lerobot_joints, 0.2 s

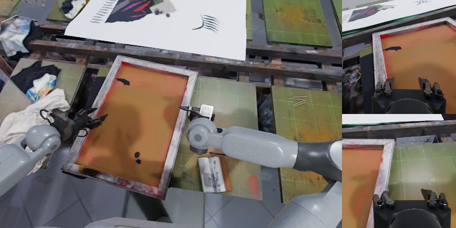R joints 37 46 -81 118 138 3 72, 532 -132 95, 63 -5 -78, -9 -100 -1, 73. L joints 130 -3 -80 -117 -74 24 -3, 490 324 90, 72 -29 -63, -42 -90 -7, 61. Camera 136 -36 896, 42 4 -91, 10 -100 0
{"right_j1.pos": 36.8, "right_j2.pos": 45.8, "right_j3.pos": -80.7, "right_j4.pos": 118.3, "right_j5.pos": 137.6, "right_j6.pos": 3.3, "right_j7.pos": 71.8, "right_grip.pos": 81, "left_j1.pos": 130.1, "left_j2.pos": -3.0, "left_j3.pos": -79.9, "left_j4.pos": -117.2, "left_j5.pos": -74.2, "left_j6.pos": 23.6, "left_j7.pos": -3.2, "left_grip.pos": 68}

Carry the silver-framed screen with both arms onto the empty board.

{"right_j1.pos": 34.7, "right_j2.pos": 56.1, "right_j3.pos": -78.6, "right_j4.pos": 114.6, "right_j5.pos": 140.5, "right_j6.pos": 9.1, "right_j7.pos": 77.0, "right_grip.pos": 75, "left_j1.pos": 128.7, "left_j2.pos": -1.0, "left_j3.pos": -81.1, "left_j4.pos": -113.4, "left_j5.pos": -84.6, "left_j6.pos": 29.1, "left_j7.pos": -9.3, "left_grip.pos": 73}
